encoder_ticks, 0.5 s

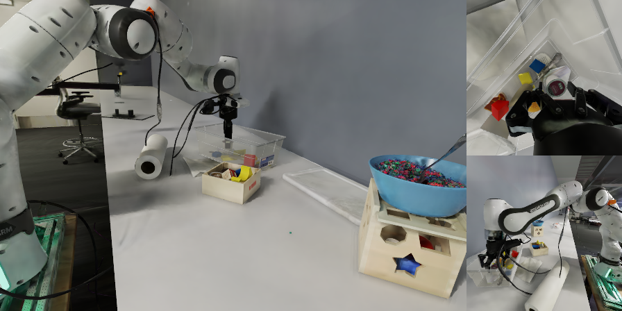R joints 20 44 10 -75 -6 123 53, 675 355 48, 4 7 -100, 38 92 9, 66. Camera 213 -620 362, 43 85 -32, 90 -44 4
2274,2552,2164,1200,1980,3449,2650,66

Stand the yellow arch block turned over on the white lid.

2208,2415,2182,1107,1983,3382,2493,65
